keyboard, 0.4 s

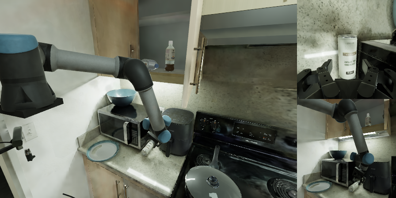R 18 697 928, -37 89 28, -79 -46 42, 61. Camera 789, 0 32 95, 100 0 0

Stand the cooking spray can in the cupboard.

> a11 f27 w10 x1
